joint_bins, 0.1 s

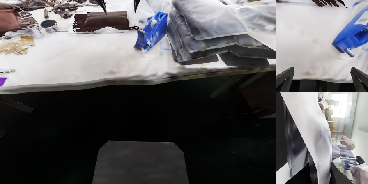R joints 7 54 -36 -105 35 35 -19, 531 -502 162, 98 17 -8, 8 1 100, 23. L joints 107 -18 -100 81 115 71 -69, 657 94 174, 20 2 -98, 16 -99 1, 99. Torso joints 160. Base. Camera 218 23 337, 52 1 -86, 2 -100 0

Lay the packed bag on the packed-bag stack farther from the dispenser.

128 127 129 127 129 127 129 0 128 128 128 128 128 128 128 253 128 128 128 128
